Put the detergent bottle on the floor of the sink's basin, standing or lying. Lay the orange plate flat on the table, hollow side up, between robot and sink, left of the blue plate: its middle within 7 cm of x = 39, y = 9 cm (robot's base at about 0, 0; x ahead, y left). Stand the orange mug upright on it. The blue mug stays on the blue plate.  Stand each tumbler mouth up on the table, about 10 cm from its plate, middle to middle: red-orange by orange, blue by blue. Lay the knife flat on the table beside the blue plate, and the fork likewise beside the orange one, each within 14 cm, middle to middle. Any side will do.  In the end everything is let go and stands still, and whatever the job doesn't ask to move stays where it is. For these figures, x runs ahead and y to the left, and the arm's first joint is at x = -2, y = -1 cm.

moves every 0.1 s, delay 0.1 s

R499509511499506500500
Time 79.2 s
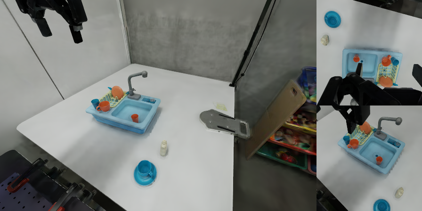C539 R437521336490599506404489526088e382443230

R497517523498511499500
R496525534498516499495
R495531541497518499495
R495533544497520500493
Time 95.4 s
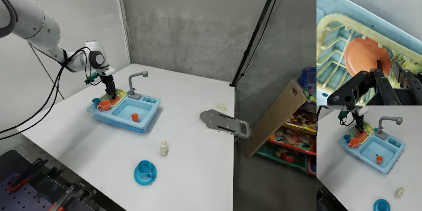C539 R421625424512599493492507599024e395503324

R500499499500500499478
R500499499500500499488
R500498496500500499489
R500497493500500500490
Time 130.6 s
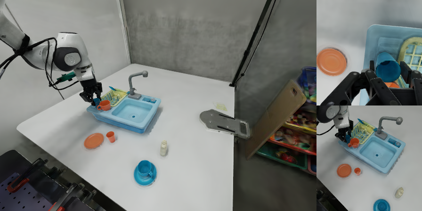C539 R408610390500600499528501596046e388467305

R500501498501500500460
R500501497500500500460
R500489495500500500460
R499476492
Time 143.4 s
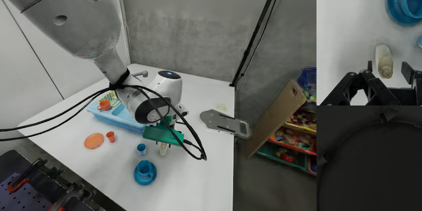C539 R503629332497600499404498526056e441478286

R502507505501503497500
R501502504501503497460
R500501503501503497460
R500501503501503497460
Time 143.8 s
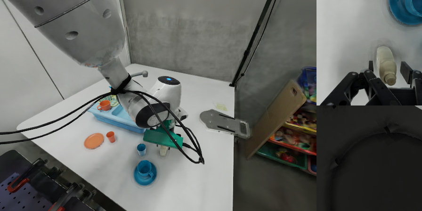C539 R503632332498600499404498527048e442481287

R499501503501502497460
R499501503501502497468
R499501502500502498473
R496486500500502498473
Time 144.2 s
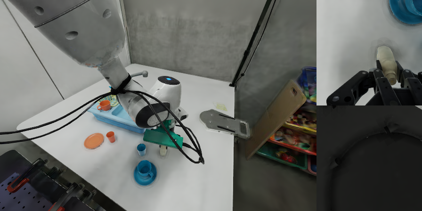C539 R503632332498600499404498527028e442480287

R494471498500502498473
R494456498500502498490
R493445497
R491454495
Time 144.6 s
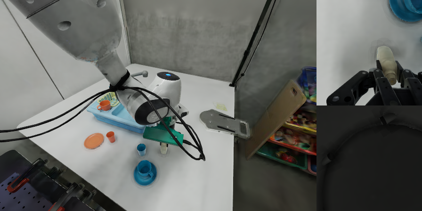C539 R504627333500600500404500527028e440478286

R490468494
R489483493
R490494493
R491498494
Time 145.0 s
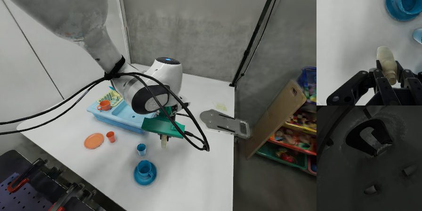C539 R504618333500600500404500528028e436471284

R493498495
R495496496
R497495498
R499495499
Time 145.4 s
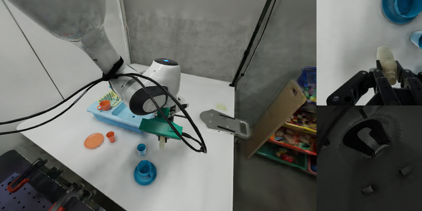C539 R502618332499600499404500529028e436471284

R500497499
hold
hold
hold
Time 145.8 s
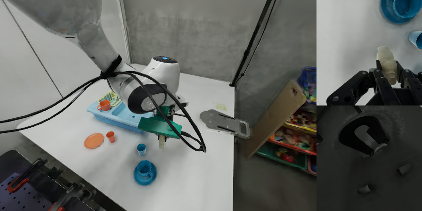C539 R502617332500600499404500529028e435470283

hold
hold
hold
hold
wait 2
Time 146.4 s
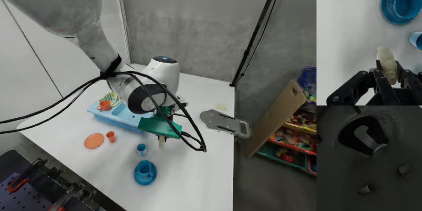C539 R502617332500600499404500529028e435470283

hold
R490484512
R480467524500501500490
R469456535
R462450542501502500490
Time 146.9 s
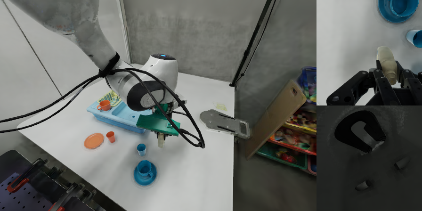C539 R500614335500600499404500530028e433468284

R461453540
R462461534
R464469529500502500490
R466474528
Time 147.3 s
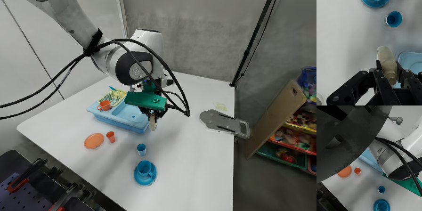C539 R490602348500600499405501531028e424462284

R466479529
R465481531501502500490
R465487533
R465491535
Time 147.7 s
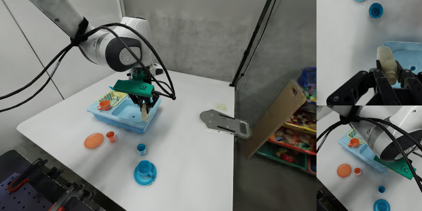C539 R481596357501600499405501533028e419460285

R466498536500501501490
R467504537
R470512537500501501490
R473521538
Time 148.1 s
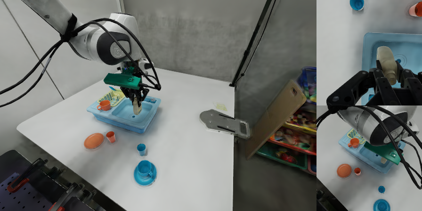C539 R470595367500600499406501534028e415460288

R475529537500502500490
R477534537
R480538536
R483542536
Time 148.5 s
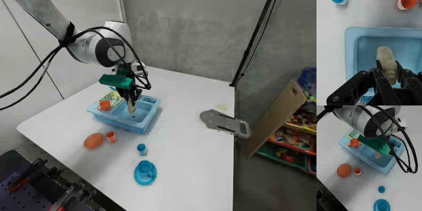C539 R461601375500600498406501535028e414464294

R490543532502501500490
R495541529
R500537525
R502527522
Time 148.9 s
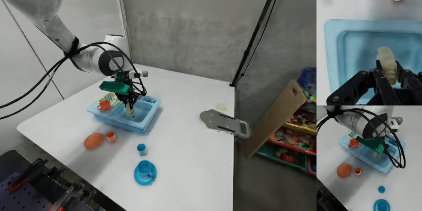C539 R457612380500600497407501536028e415471301

R502521520
R502517520
R501512518
R500511516
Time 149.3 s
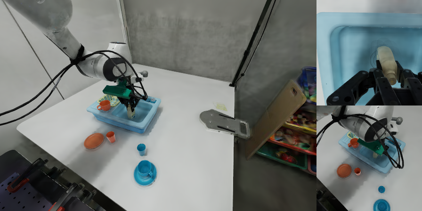C539 R457618383500600497407501536028e417476305

R500511514
R500510511
R500509508
R500507505503500500523
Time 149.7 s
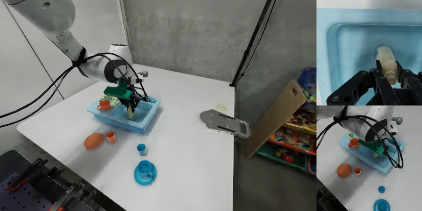C539 R457620384500600497407501536028e417478306

R500505502503500500523
R500504499503500500523
R500503499502500500515
R500503499502500500505
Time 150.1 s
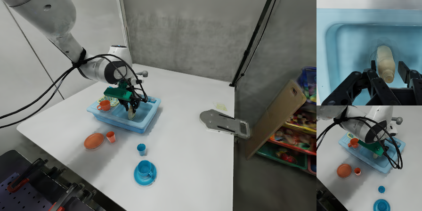C539 R457621383500600497407501536048e417478306

hold
R501501501
R501501502
R501501502
hold
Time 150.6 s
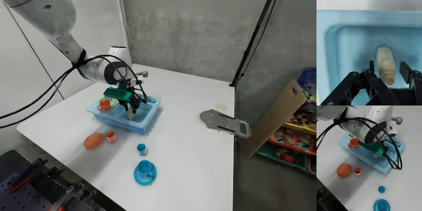C539 R457622383500600498407501536051e417478306

hold
hold
hold
hold
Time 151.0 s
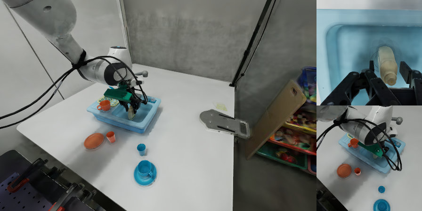C539 R458622383501600499407501537051e417478306

R498500501
hold
hold
hold
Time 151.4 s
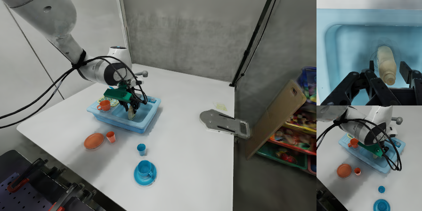C539 R457622383500600499407501537051e417478306

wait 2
R498486495
R495472491
R492451491
R489434492
R477432493499500501508
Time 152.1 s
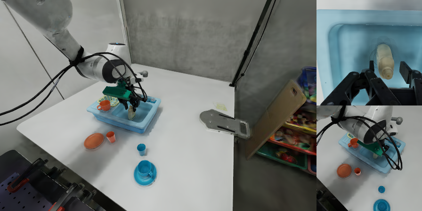C539 R457616384501600500407501536051e416474303

R465438493498500501508
R456457494498501501511
R451474495498502500505
R450488496497503500508
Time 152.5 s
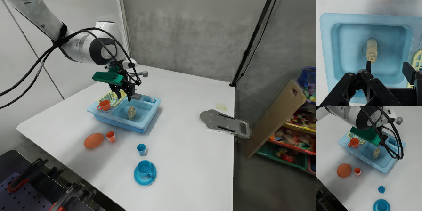C539 R450600385500600502406500534062e411465297

R451494496497503500500
R454497498498503500507
R456496499498503500500
R470496498499503499500
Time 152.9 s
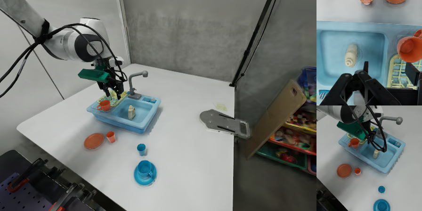C539 R435599386499600500406499534070e405462296

R473496499499503499505
R477497499499503499505
R477498499499503499500
R482498499
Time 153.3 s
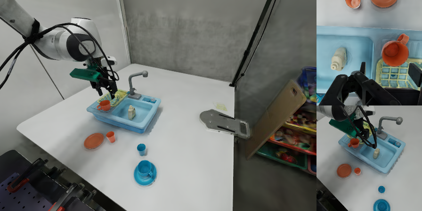C539 R427599386499600500406499534077e403461296

R486502499
R491505499
R494507499
R495509500
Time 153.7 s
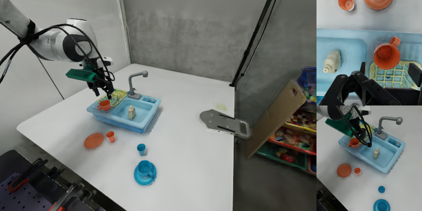C539 R423600386499600499406499534077e401461297

R496510501
R496511502
R495512502
R496510502
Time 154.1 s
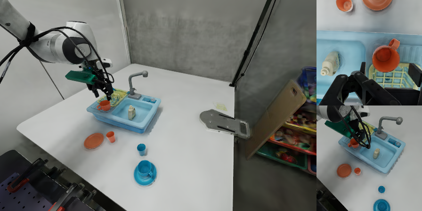C539 R422601386499600499406499535077e401462297

R497508502
R498505502
R499503502
R499502502
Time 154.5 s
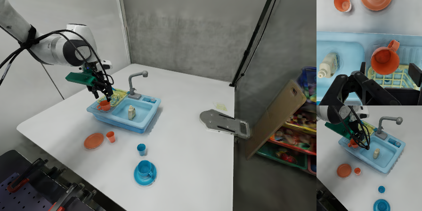C539 R421603386499600499406499535077e401462298

R499502502
R500502502
R501502502
R503502502
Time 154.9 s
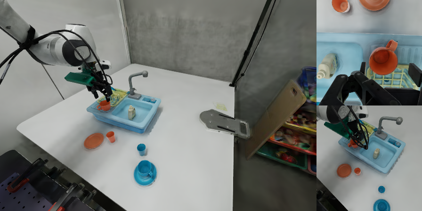C539 R420603386499600499407499536077e401462298

R503501501
R503500502
R502500502
R501499502
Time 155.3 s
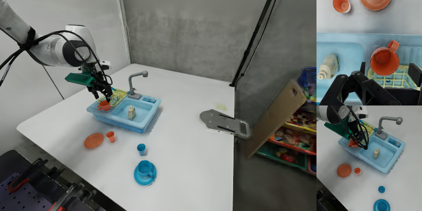C539 R421604386500600499407500537077e400463299

hold
hold
hold
hold
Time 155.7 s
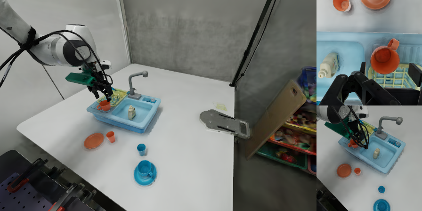C539 R421604387500600499407500537077e401463299

hold
R500508502
R501516504
R501524504
R501529505
R501525504
R501519503
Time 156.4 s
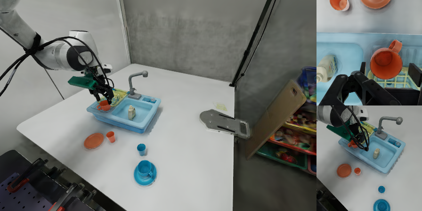C539 R421609387500600498407500537077e401466302

R501510501
R501503500
R500499499
R500498498
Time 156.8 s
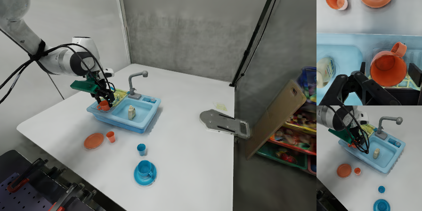C539 R421614387500600498407500537077e402469304

R500498498
R500498497
R500498497502500500460
R500498497502500500460
R500499497501500500460
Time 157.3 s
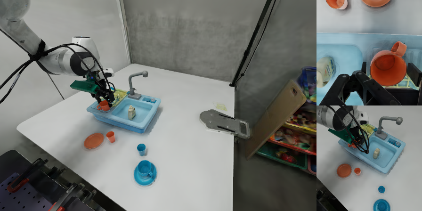C539 R421614387500600499407500537069e402469304

R500499496501500500460
R499499495501500500460
R499499495500500500460
R499479493500500500460
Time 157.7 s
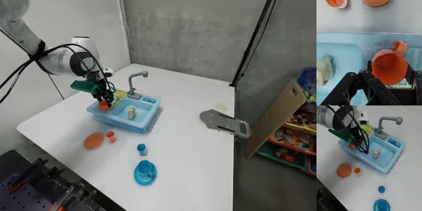C539 R421613388500600500407500537057e402468304

R498459490
R498460492
R498466492
R498479493
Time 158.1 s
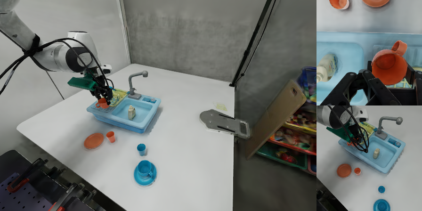C539 R421607387501600501407500537057e401465301

R498490494
R498496495
R498497497
R499496498
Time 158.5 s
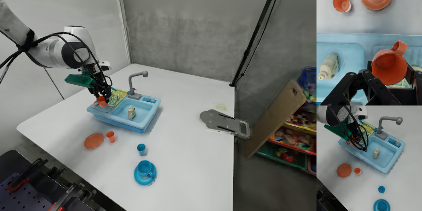C539 R421604385501600500407500537057e400462298

R499495500
R499495501
R499497502
R499499502
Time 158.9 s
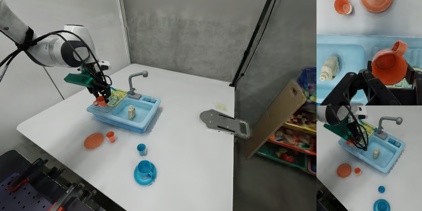C539 R421603385501600499407501537057e400462298

R499501502
R499501502
R499501502
R499501502
R499501502
R499501502
R499501502
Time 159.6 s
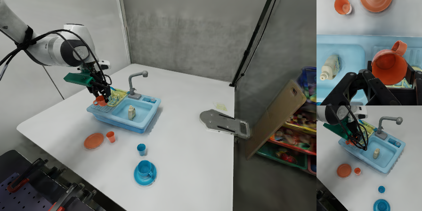C539 R421603385500600499407501537057e400462297

R500502502
R500502501
R501502501
R501502501
R498497489
R495491478
R491495466
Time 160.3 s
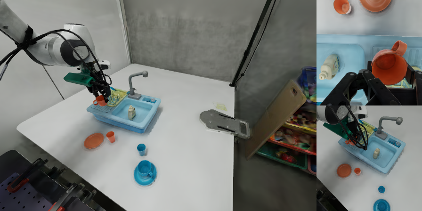C539 R420603385500600499407500537057e400461297

R489499455
R488506452
R488513453
R489520456
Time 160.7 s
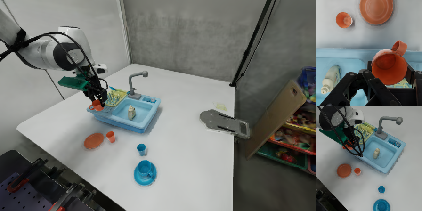C539 R418605376499600497407500536057e399459295

R489524459
R490526462
R491527464
R491529465
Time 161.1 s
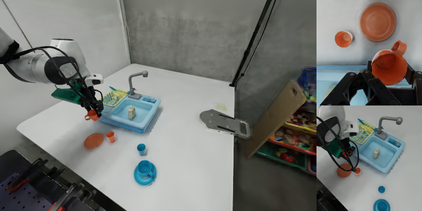C539 R414613365499600497407500536057e399459294

R491531466
R492533467
R493532468
R495524477
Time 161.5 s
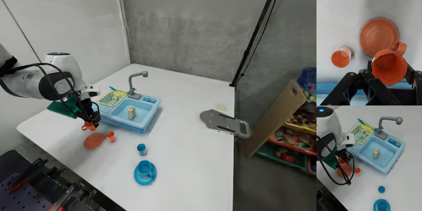C539 R411622356498600498407499536057e400461297

R497523485
R499521492502500498490
R500521496503501498490
R501518498502501498490
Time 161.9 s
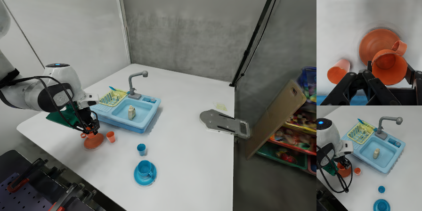C539 R410629351498600497407499536057e400465301

R501517501502501498490
R502514503
R502510504503501498490
R502508503503501498490
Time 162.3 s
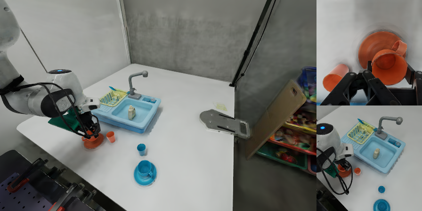C539 R410634350498600497407500536057e401469304

R502507502502501498490
R501506501
R501506500
R500505500502501498490
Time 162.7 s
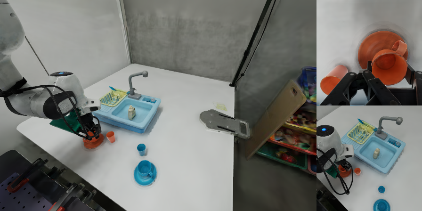C539 R410636351499600497407500536057e401470306

R501503499503501498490
R501502498503501498521
R500501496503501498521
R500500496502501499521
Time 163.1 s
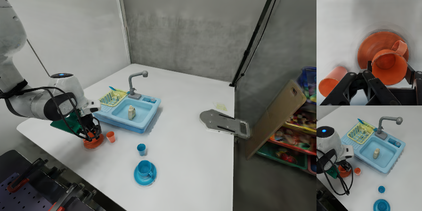C539 R410637350499600498407500536061e401471307

R500499496502501499513
R500498497
R500498497
R500498497
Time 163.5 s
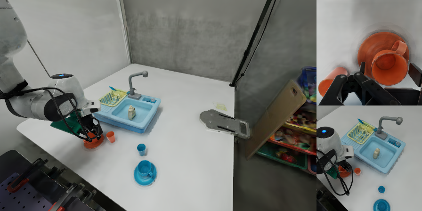C539 R410638350499600498407500536078e401472307

R500498497
R500498496
R500498496
R500498497
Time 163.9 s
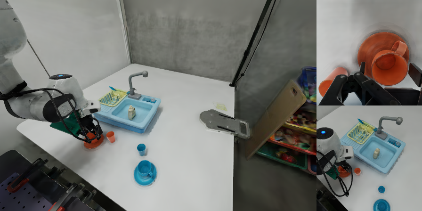C539 R410638350499600499407499536078e401472307

R500498499
R500498500
R500498501
R500498501
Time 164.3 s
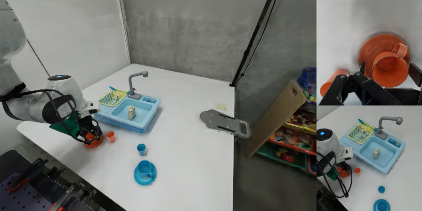C539 R410638349499600499407500537078e401472307

R500498501
R500498500
hold
hold
